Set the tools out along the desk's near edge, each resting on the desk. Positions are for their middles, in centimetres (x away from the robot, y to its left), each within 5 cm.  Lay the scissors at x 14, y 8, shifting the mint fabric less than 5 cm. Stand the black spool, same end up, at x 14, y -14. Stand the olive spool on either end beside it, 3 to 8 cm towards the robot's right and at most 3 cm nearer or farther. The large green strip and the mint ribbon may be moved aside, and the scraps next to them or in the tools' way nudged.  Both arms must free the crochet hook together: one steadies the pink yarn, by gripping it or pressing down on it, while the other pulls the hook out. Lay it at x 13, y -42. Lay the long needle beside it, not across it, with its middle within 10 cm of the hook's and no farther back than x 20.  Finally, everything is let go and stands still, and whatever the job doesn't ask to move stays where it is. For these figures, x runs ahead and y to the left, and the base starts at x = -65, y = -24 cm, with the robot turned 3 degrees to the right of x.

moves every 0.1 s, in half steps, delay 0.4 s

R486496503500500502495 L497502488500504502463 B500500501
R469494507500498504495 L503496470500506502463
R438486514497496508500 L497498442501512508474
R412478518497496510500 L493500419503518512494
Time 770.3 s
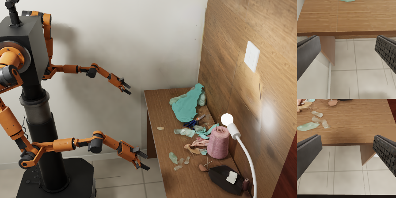C535 R499799533573568510511503401073e362755512 L467809724574567508510500401073e328758715 E500545

R396472518497496512500 L491504405503522514500
R388472520497496514500 L490504397504524516500
R387468522497494514500 L490502395504524516500
R385468521495494514500 L492500395502524516500
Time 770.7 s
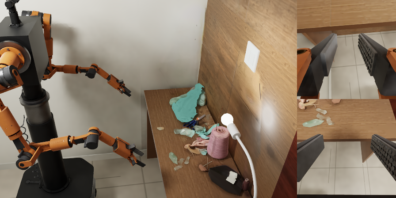C535 R491795535571570511512502401068e358756512 L464812716570571504503503400033e329758715 E500545

R394472520495496512500 L492502395502524516500
R402474519497496512500 L490502395504524516500
R432484514499496510500 L490500395504524516500
R459492508 L492500393503524514500
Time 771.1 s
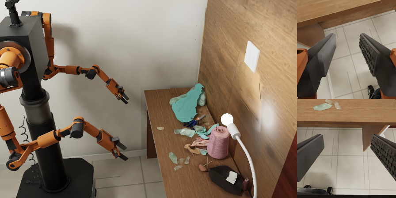C535 R467787539563577511516501401068e348757512 L461814695560580496485506401035e336758712 E500545

R480498504 L492500393503524514500
R492502503 L490500395502526516500e569482474
R496502504 L490500393502526516500e575476475
R496502502 L492500395504524516500
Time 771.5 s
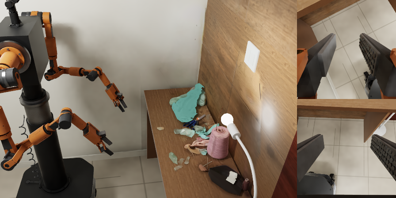C535 R450782542557581511518500402068e342757512 L457816674547588490466507406035e346757707 E500545

R498504502 L491498399502522516500
R498504502 L493496407503522514500
L498494432501514508500e557472487
L502492454500508504500e547478509
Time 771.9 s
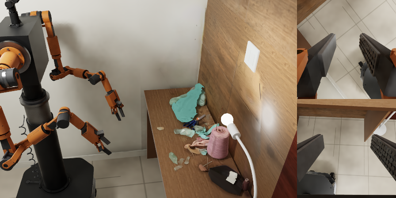C535 R449782542557581511518500402068e340757512 L453819652531594486448504414035e359753700 E500545

L506492478
L507490489
L505492490
L505492490
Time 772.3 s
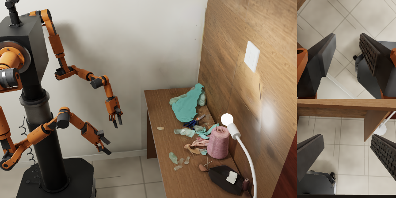C535 R448782542557582511518501402068e340757512 L450820636520597485437501422035e370748693 E500545

L505492490
L505492490
L503494494
L502496496
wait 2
B505499501
B510499503
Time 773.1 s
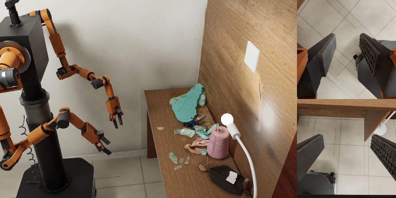C535 R448782542557582511518501402068e341757512 L450819635519597485437501423035e373746694 E500545

B515498503
B518497504
B519497504
B519496504
B519496504
B520496504
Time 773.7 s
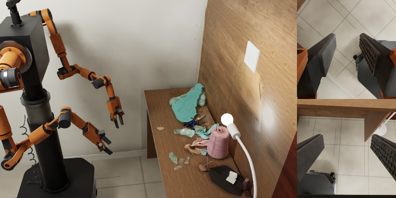C535 R451782543557582511518501402068e343757512 L452819636519597485437501422035e374746694 E500545

B520496504
B520496504
B520496504
B519497504
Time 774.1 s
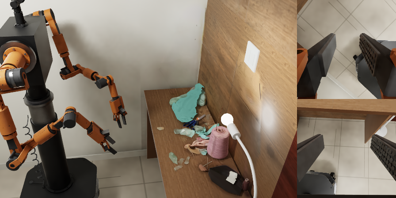C535 R456782543557582512519501402068e348757512 L457819636519597485437501422035e379746694 E500545

B519497504
B519497504
B519496504
B520496503
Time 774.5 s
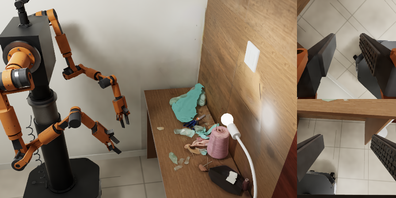C535 R462782544557582512520501402068e354757512 L462819637520597485438501421035e383746694 E500545

B520496504
B520496504
B520496504
B519496504
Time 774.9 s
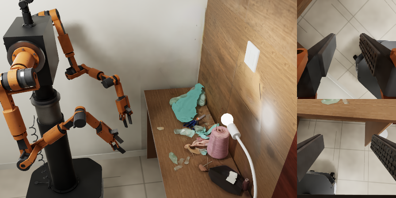C535 R467782545557582513521501402068e360757512 L466819638520597485439501421035e387746694 E500545

B519496504
B519496504
B519497504
B520497504
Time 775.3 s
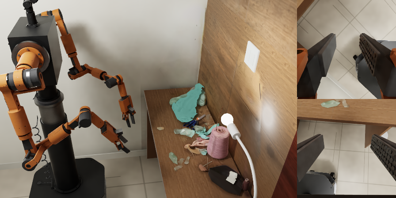C535 R472782545556582513522501402068e366757512 L471819638520597486439501421035e392746694 E500545

B520497503
B520496504
B519496504
B519496504
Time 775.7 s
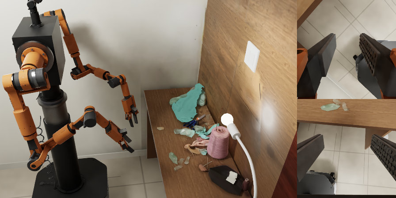C535 R478782546556582513522501403068e371757512 L476819639520597486440501420035e396746694 E500545

B519496504
B519496504
B520496504
B520496504
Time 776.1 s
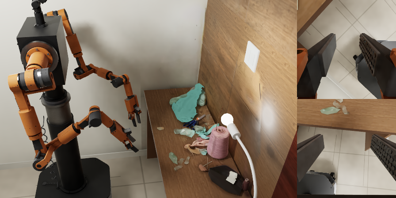C535 R483782547556582514523501403068e377757512 L481819640520597486441501420035e400746695 E500545

B520496504
B520496504
B519496504
B519496504
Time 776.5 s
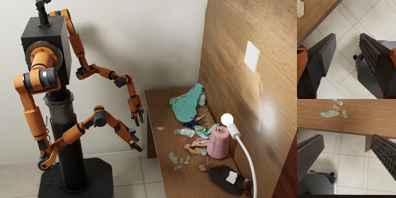C535 R489782548556582514524501403068e382757512 L485819641520597486441501419035e404746695 E500545

B519497504
B519497504
B520497504
B520496503
